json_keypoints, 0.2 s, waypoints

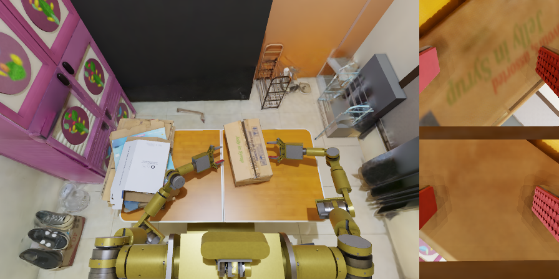R 573 -280 83, 23 88 -43, -76 -11 -64, 82. L 547 -3 89, 49 -80 -35, 71 13 69, 81. Camera 54 49 1323, 43 2 -90, 0 -100 -2
{"right": {"points": [545.7, -385.4, 134.3, 611.9, -274.6, 115.6, 534.1, -285.9, 50.9]}, "left": {"points": [488.0, 92.5, 131.7, 582.9, 3.7, 124.3, 511.0, -9.9, 54.6]}}

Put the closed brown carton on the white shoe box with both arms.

{"right": {"points": [545.6, -385.4, 134.1, 612.2, -274.6, 116.0, 533.7, -286.0, 50.3]}, "left": {"points": [487.9, 91.4, 129.7, 583.4, 2.6, 123.1, 510.5, -10.9, 51.7]}}
